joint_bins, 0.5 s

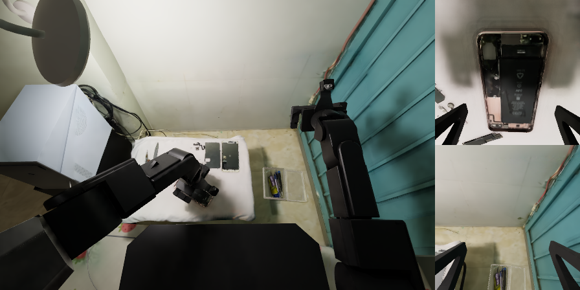R joints -6 9 -1 -94 -1 1 43, 605 -271 311, 84 -8 -53, -1 -99 13, 99. L joints 28 -12 -61 54 -36 -61 -17, 446 109 44, 0 -1 -100, -87 50 0, 99. Torso joints 242. Base. Camera 217 22 778, 49 -1 -87, -1 -100 0

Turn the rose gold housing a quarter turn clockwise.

128 128 128 128 128 128 128 253 128 132 121 114 122 140 137 254 128 128 128 128
